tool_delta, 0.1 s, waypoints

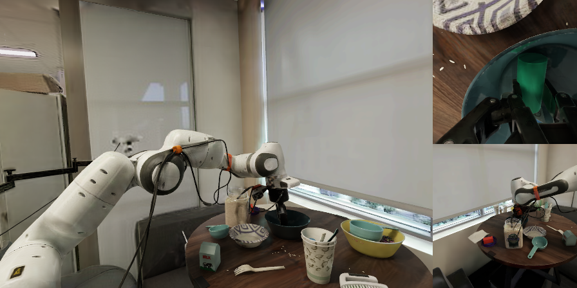R 253 389 813, 11 99 -10, 18 8 98, 29. Camera 416, 0 5 100, 100 4 0

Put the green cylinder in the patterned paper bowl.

R500496468500500500471
